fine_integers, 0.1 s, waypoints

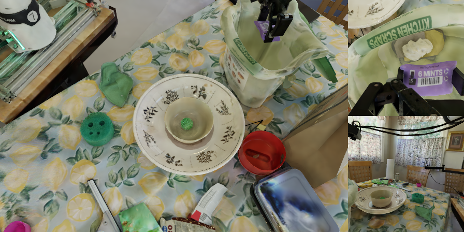R 728 215 238, 2 -1 -100, -55 84 -2, 68. Camera 748 -330 702, -21 39 -89, 88 48 0
72783,21502,23820,-8934,29929,-284,6846

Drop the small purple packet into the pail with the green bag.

73189,21452,17776,-9247,30036,31,2838
